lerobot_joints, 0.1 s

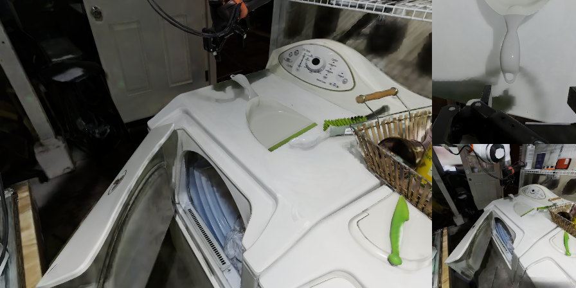R joints -1 28 8 -82 1 124 -85, 759 89 186, 24 11 -96, -97 -1 -24, 83. Camera 285 -541 450, 44 67 -61, 82 -57 -3
{"j1.pos": -1.0, "j2.pos": 28.2, "j3.pos": 8.2, "j4.pos": -81.7, "j5.pos": 1.2, "j6.pos": 124.2, "j7.pos": -84.9, "grip.pos": 99}

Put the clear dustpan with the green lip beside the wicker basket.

{"j1.pos": -1.5, "j2.pos": 31.2, "j3.pos": 7.8, "j4.pos": -77.6, "j5.pos": 0.6, "j6.pos": 123.6, "j7.pos": -86.7, "grip.pos": 100}
